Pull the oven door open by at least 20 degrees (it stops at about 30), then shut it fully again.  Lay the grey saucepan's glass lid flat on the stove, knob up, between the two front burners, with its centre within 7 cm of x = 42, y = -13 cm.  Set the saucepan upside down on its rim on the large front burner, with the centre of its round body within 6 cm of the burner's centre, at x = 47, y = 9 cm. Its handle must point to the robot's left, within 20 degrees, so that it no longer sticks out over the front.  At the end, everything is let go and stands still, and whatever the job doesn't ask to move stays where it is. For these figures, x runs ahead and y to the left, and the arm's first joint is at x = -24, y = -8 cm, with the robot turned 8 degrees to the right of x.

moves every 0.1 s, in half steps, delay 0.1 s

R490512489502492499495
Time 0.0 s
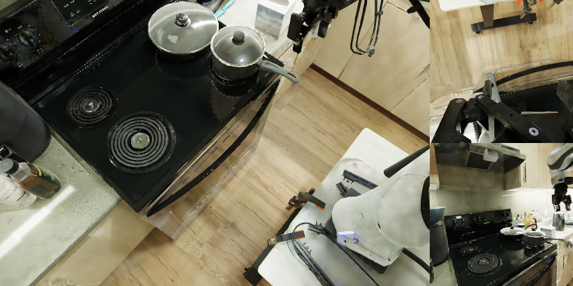C566 R564643380509597477421493439087e613565291

R481526477505482497495
R468544462509470496492
R460554451514460495500
R458560443516454494493
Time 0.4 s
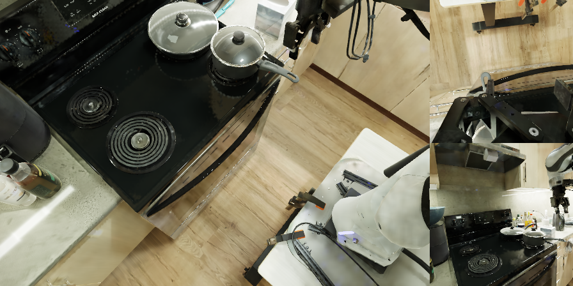C566 R561646378511597478424494435081e613565291

R461560437516452494500
R475544449513462497500
R477544451515462497495
R476546453515458497495
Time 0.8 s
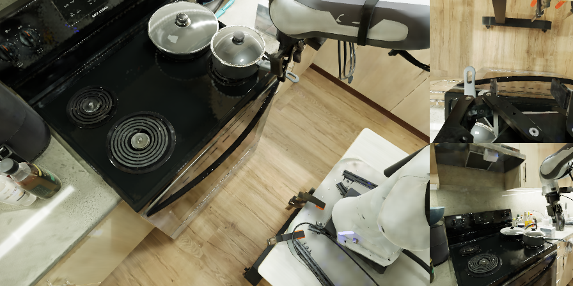C566 R552657370520597487440501420074e614565288

R481536460513464499500
R476542455513462497500
R472546454515458497500
R478538462513464499500
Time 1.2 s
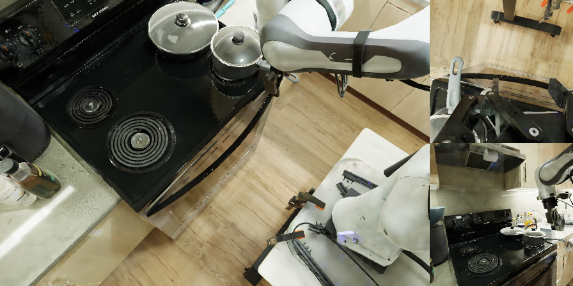C566 R548664364523597496455507411069e614565286

R475542457513462497492
R471546456513458497492
R477536466513464497494
R472542461513462497495
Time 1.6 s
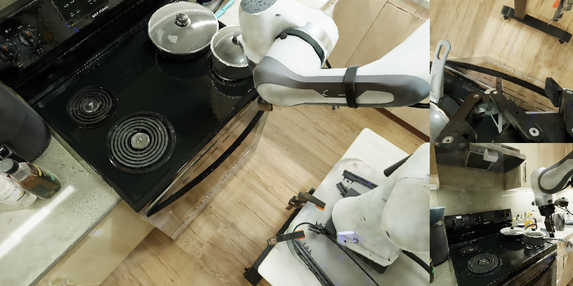C566 R542671357525597505472512405061e614565284

R468548460513458497495
R475538467511464498495
R469546464511462496495
R465552465514458495500
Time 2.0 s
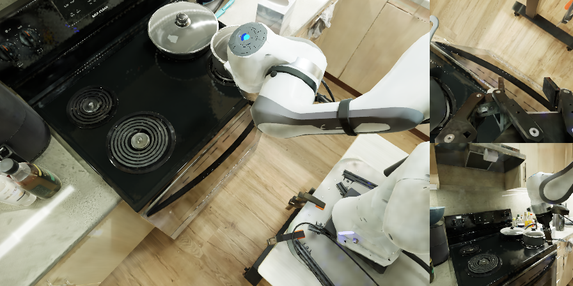C566 R538678351525596514489517402056e613565284

R470544472511464496500
R467552467512462495500
R460558468512460495500
R467548474511468496500
